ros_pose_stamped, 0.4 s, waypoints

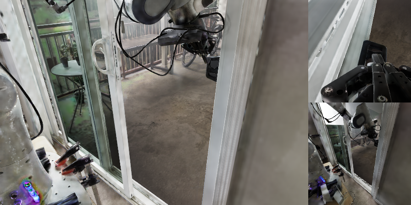R 598 -174 316, 54 -11 -84, -12 97 -21, 2. Camera 13 -566 508, 58 67 -46, 74 -67 -3
pose: {position: {x: 0.5982, y: -0.1743, z: 0.3161}, orientation: {x: -0.089, y: 0.954, z: -0.085, w: 0.274}}
gripper: {position: 0.0019}

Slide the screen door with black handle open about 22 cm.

pose: {position: {x: 0.6265, y: -0.1728, z: 0.2811}, orientation: {x: -0.088, y: 0.955, z: -0.084, w: 0.272}}
gripper: {position: 0.0020}
